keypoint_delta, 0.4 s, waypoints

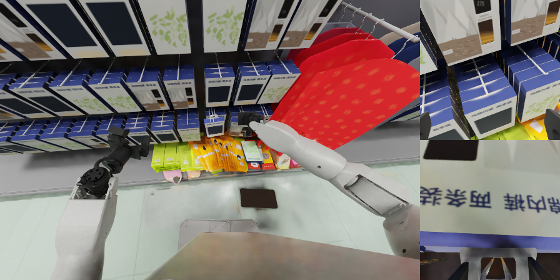R 195 597 541, -5 64 77, -100 1 -8, 41. L -288 443 304, 17 25 95, 96 17 -21, 89. Base. Camera 1099, 0 85 53, 100 0 0

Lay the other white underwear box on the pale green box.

R499495449465502496527500501 L500500500500500500500500500 B500500500
